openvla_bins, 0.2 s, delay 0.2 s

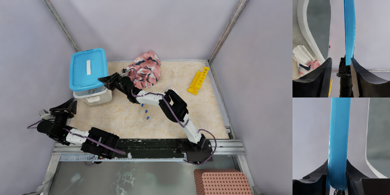R -275 -107 751, -83 -51 22, -4 45 89, 17. L -427 24 709, -5 -87 49, -1 -49 -87, 31. Camera 859, -3 -48 -87

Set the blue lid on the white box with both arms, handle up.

126 129 130 128 129 128 0 128 128 128 128 128 128 91
